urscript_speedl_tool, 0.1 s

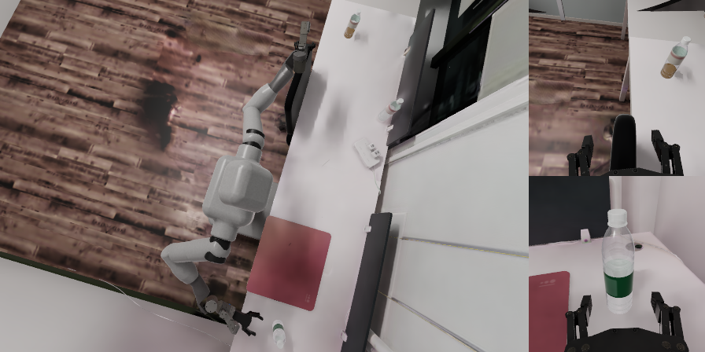R -35 1328 -526, 88 15 -46, -46 -1 -89, 71. L 216 1155 915, 23 53 82, 97 -14 -18, 72. Camera 1486, 0 99 17, 100 0 0

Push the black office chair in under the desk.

speedl(in_tool([0.000, 0.000, 0.000, 0.00, 0.00, 0.00]), a=5) # right
rq_move(0) # right
speedl(in_tool([-0.007, -0.003, 0.012, 0.00, 0.00, 0.00]), a=5) # left
rq_move(0) # left
